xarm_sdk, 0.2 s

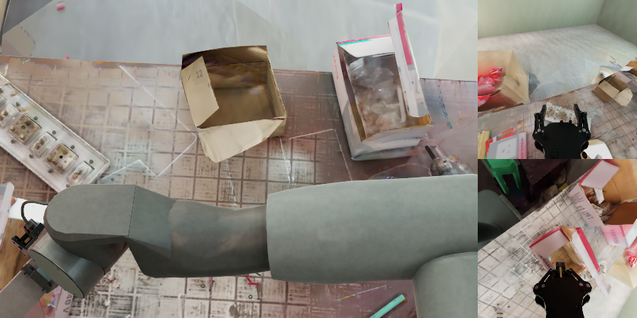R 279 236 79, 4 41 -91, 58 73 36, 4. L 471 333 212, 80 -23 -56, -26 -96 2, 70. Camera 149 -22 949, 31 3 -95, 9 -100 0
right.set_servo_cartesian([278.6, 236.3, 78.5, 158.7, -11.8, 146.1])
right.set_gripper_position(47)
left.set_servo_cartesian([471.3, 332.6, 212.5, 177.5, -56.1, -13.3])
left.set_gripper_position(850)

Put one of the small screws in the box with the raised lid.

right.set_servo_cartesian([278.3, 246.5, 60.8, 158.9, -11.7, 146.2])
right.set_gripper_position(0)
